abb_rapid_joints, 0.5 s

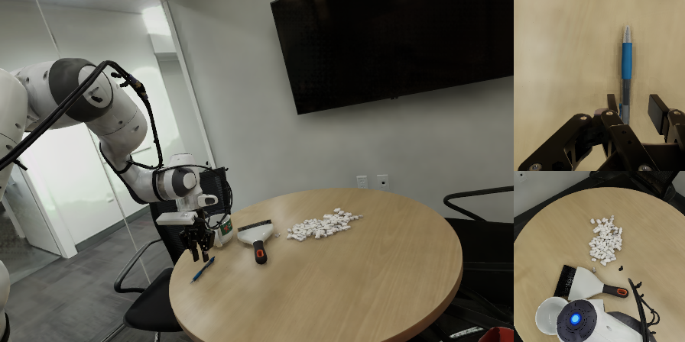R joints 14 39 5 -106 -3 135 12, 555 198 46, -18 -2 -98, -12 99 0, 36. Camera -2 -503 514, 79 56 -26, 51 -83 -24
MoveAbsJ [13.8,39.5,5.0,-106.3,-2.5,135.2,12.2], vmax, fine, tool0;
g_MoveTo 36.3;

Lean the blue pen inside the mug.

MoveAbsJ [14.1,41.2,4.8,-106.4,-2.9,137.1,12.5], vmax, fine, tool0;
g_MoveTo 36.0;
